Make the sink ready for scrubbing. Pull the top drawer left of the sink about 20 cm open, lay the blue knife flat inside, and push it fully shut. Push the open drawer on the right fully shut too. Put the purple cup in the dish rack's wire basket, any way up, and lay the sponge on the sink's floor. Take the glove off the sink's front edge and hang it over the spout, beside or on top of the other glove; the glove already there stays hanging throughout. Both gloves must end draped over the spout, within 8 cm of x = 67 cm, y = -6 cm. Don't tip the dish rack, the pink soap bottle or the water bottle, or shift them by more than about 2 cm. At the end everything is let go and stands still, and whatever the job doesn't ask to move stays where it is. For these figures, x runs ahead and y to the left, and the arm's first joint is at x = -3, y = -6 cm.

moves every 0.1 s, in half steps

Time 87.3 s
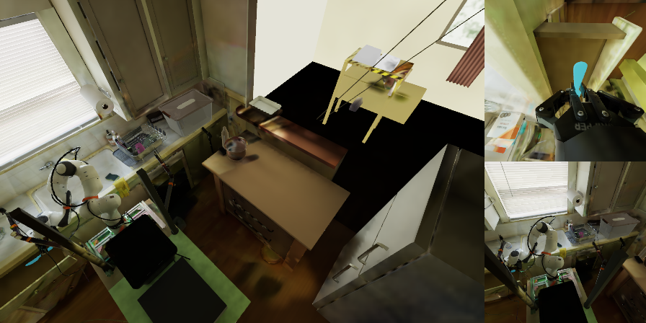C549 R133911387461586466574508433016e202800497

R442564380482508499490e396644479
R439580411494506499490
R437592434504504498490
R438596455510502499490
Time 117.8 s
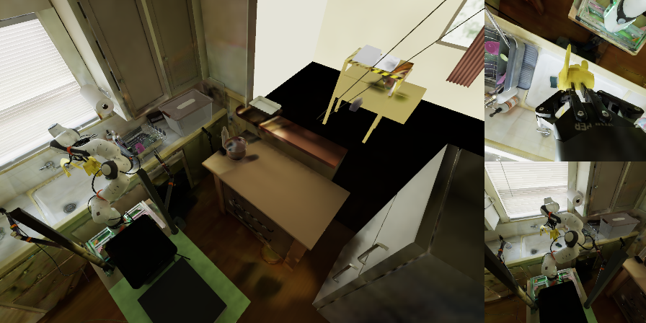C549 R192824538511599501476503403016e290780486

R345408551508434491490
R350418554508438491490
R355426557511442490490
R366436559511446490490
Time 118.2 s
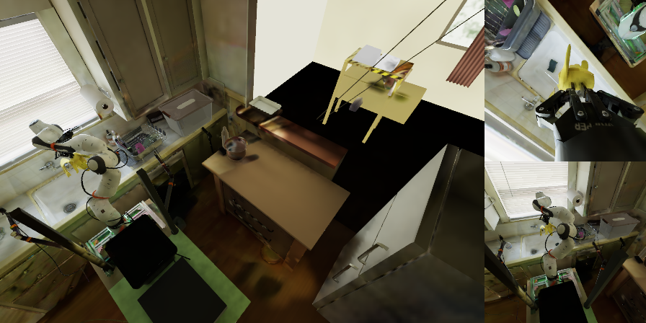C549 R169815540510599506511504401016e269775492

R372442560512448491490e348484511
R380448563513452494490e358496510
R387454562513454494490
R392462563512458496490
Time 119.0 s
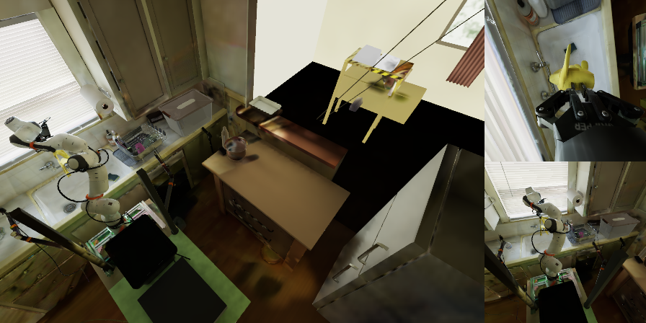C549 R136809550507598517557510418016e236777496

R397484550505462499490
R406490546503468499490
R417494543503472499490
R436496536500480500490
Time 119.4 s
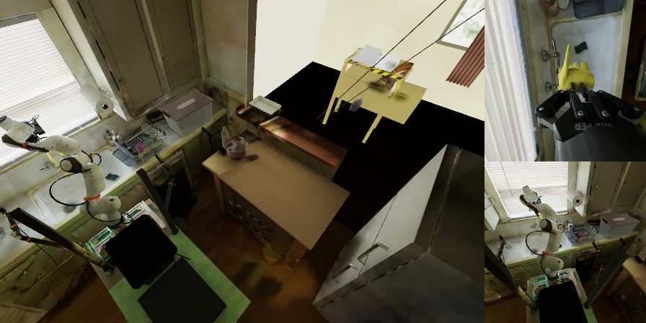C549 R121807554503598521573512433016e219783496

R451496531500486500490
R471496524500494500490
R485496521
R493498519
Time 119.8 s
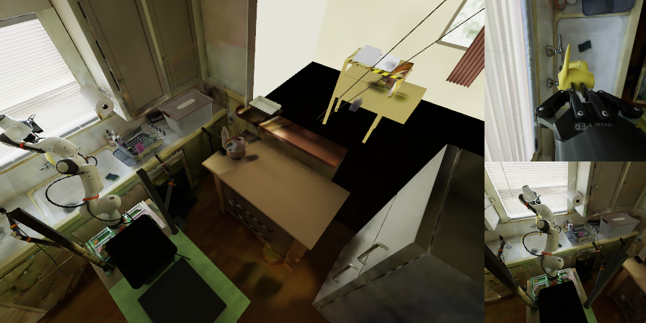C549 R116807555502598519577511437016e212787494

R497498520
R499500518505504499490
R497500517505504499490
R495502511
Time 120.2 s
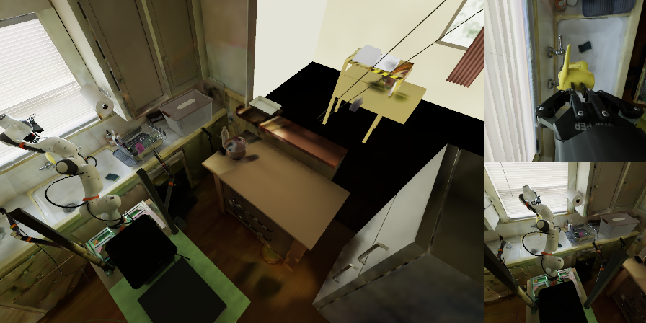C549 R117807557502598520577511437016e211787494

R496502507
R498500503
hold
hold
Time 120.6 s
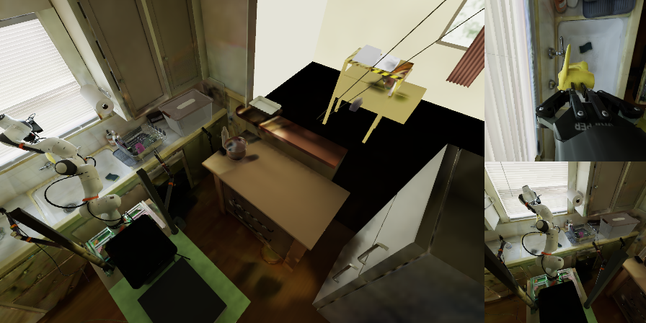C549 R116807558502598521576512436016e210788493

hold
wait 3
R501518503498500499490
R501536505
R500554507495500497490
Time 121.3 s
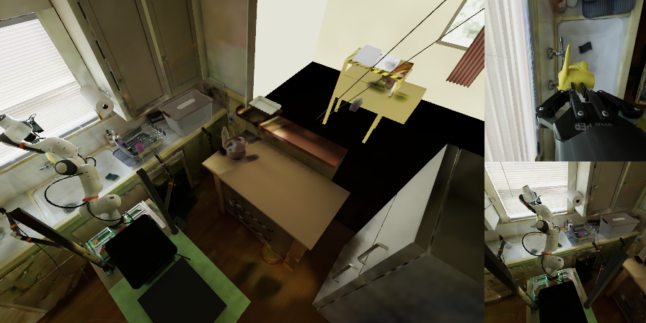C549 R116809558503598521576511436016e210788494

R499568509495500497490e526510530
R496578507494502499490
R492582505
R491592499495504501490
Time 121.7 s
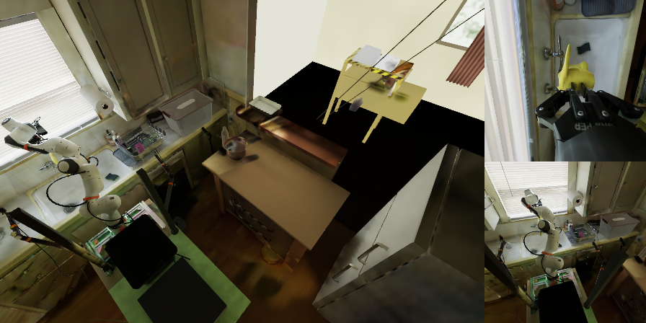C549 R117819561507598518577506436016e211791498

R490598494493504500490
R488604488491504499490
R485608486492504502490
R485606486492504502490
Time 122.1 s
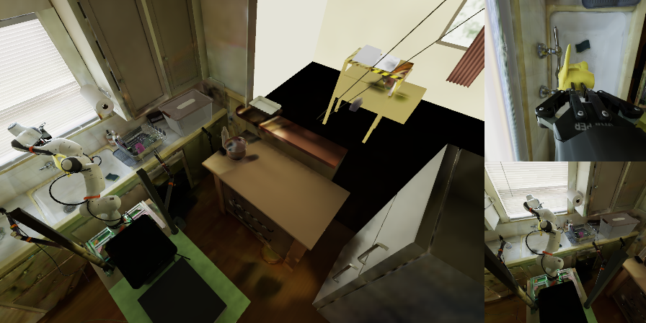C549 R116834561510598514577502436016e213795502

R488602488492506502490
R493588489493506503490
R494576491496506502490
R495558490498506503490
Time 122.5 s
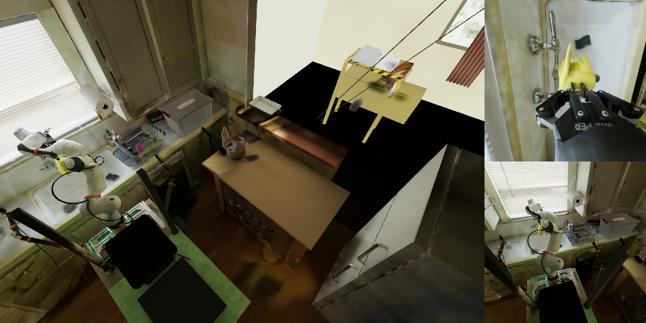C549 R115847561512599511577498436016e215798506

R496546491500506504490
R495528492501504505490
R497516493501504505490
R495510492501504505540
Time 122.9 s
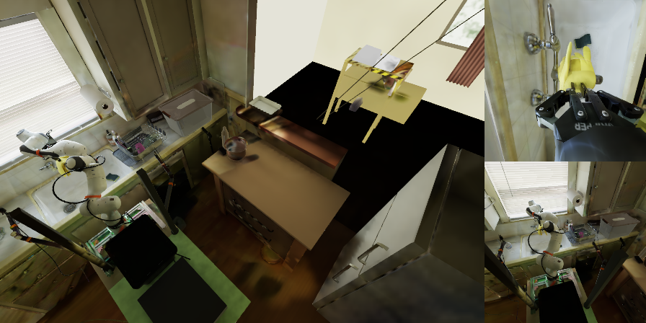C549 R116851561512599510576497436016e216799507

R495510490501504505540
R495508490501504505539
R496508491501504505530
R498504492501504503522
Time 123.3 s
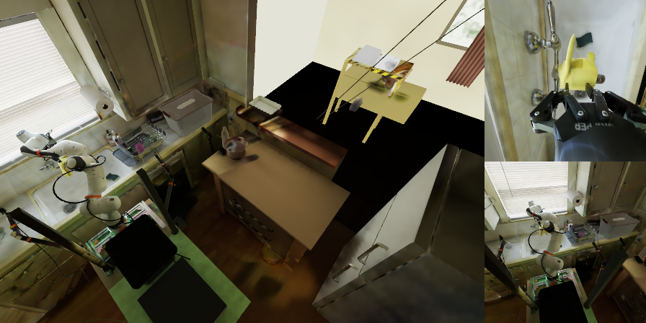C549 R115852561510599511576499435046e216799508

R501500491501502503514
R502494492500502500505
R503492495
R502492497
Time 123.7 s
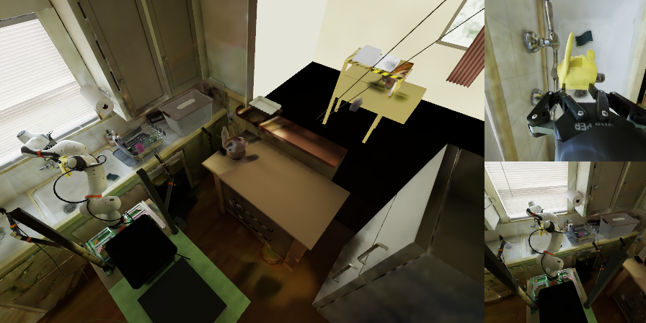C549 R115852560509599510575500434056e218799508

R501494498
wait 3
R502502501
R502502501
R502502501
hold
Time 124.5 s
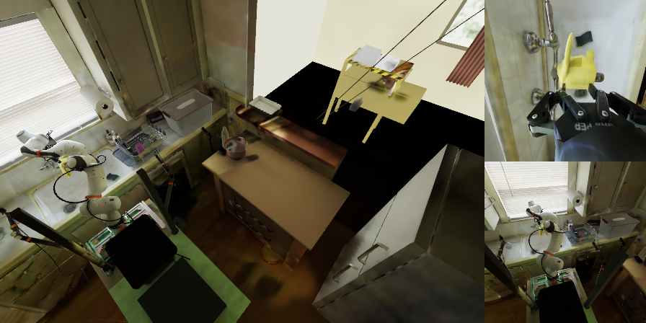C549 R115852560510599511575500434056e218798508

hold
hold
hold
hold
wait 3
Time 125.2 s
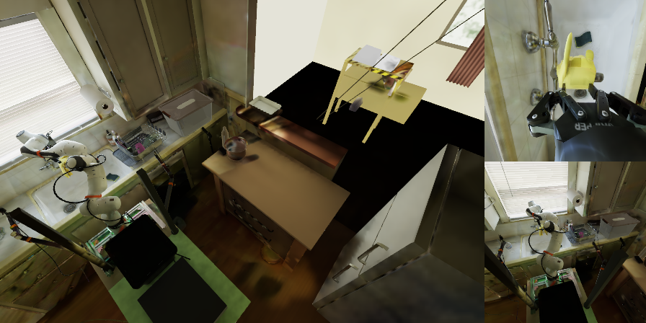C549 R115852559510599511575499434056e217798508

hold
hold
hold
hold
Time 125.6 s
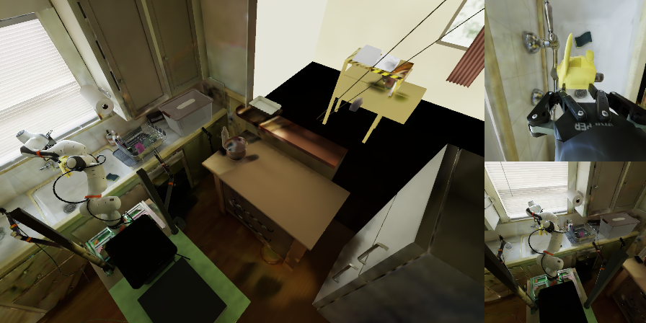C549 R115851559510599511575499434056e217798507

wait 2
R503484499499502502505
R505468496499506502505
R512444491499510502500
R520424486499514502500
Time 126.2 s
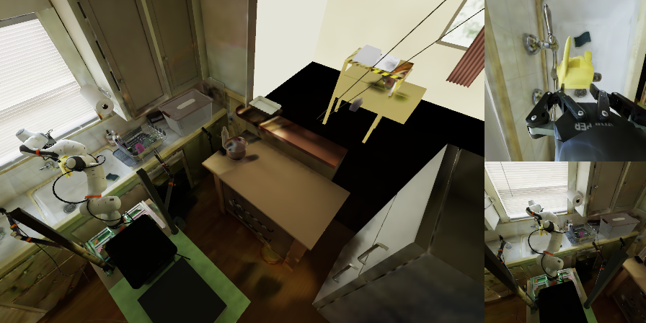C549 R116848560510599509573499432061e217797507

R535420484501518503500
R548426483500520504500
R574444482500520504507
R595464483499522502507
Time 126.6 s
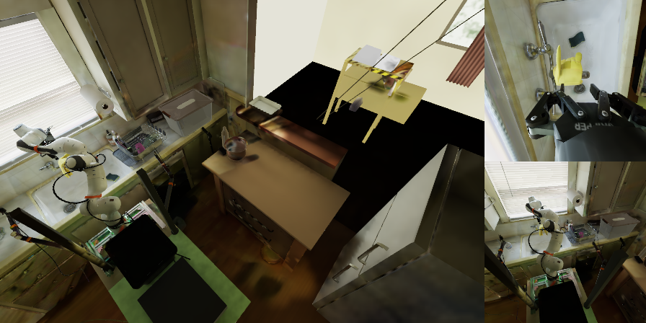C549 R121837558508599507567500426065e222792505

R615480481500522500511
R624490477503522499505
R626492474503522499509
R623494472504522500500
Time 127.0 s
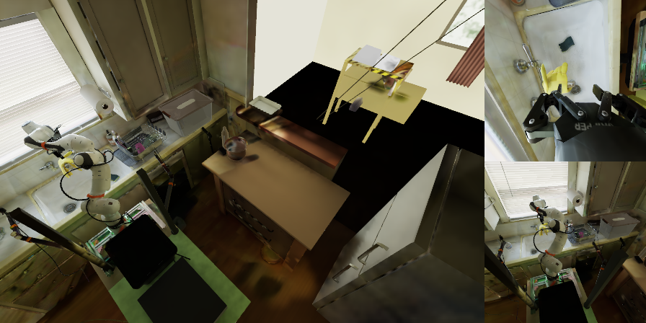C549 R138833556509600502559497420076e238787507

R610496473506520501511
R597498475508520502507
R580500476509516501506
R567502478509514501500
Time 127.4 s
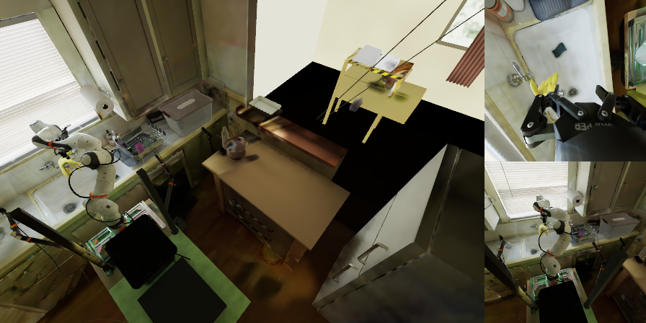C549 R151831554509600501553496415085e251783505

R549502481508512502500e566482480
R535502484508510502500
R519502488508506502500
R508502491507504504500
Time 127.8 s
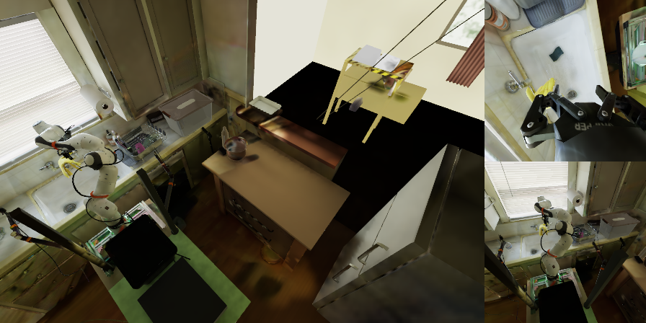C549 R158831553510599501549496413085e258782503

R501502491507504504500
R497500493507504504500
R499500495507504504500
R498498496507502504500
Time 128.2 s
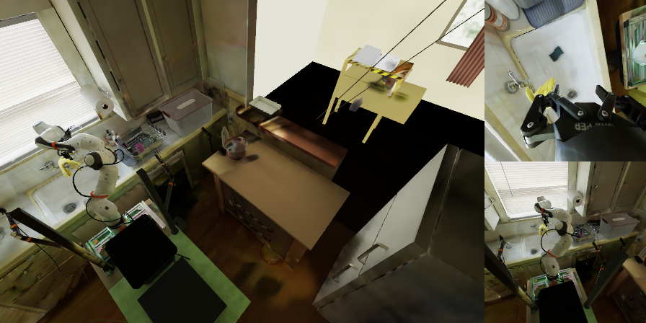C549 R158831552509600502549497413085e259782503

R500498496507502504500
R503498499505502503500
hold
R502500504
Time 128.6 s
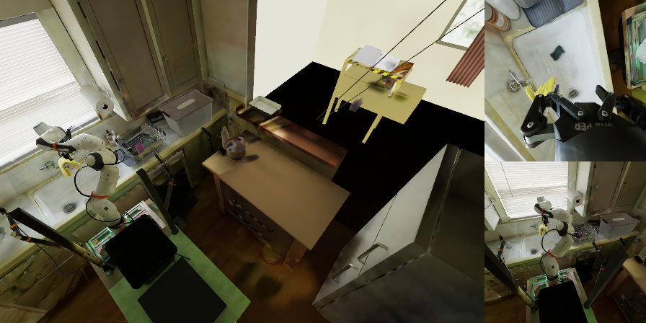C549 R158831551507600503548499412085e261781502

hold
hold
R499498502
hold
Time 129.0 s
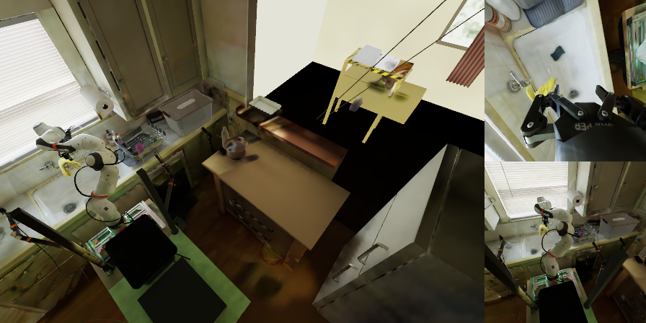C549 R158831551508600504548500412085e261781502

hold
hold
hold
hold
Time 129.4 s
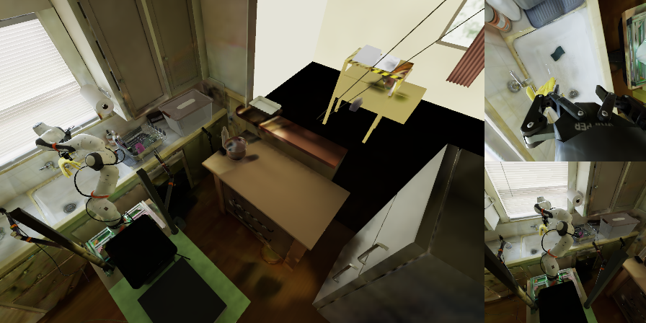C549 R158831551508600504548500412085e261781502

hold
hold
hold
hold
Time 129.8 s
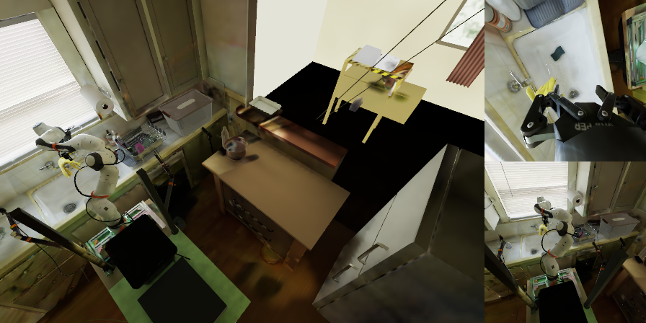C549 R158831551508600504548500412085e261781502

hold
hold
hold
hold
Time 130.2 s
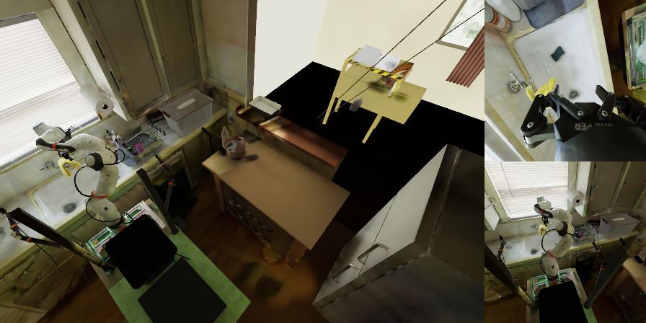C549 R158831551508600504548500412085e261781502

done
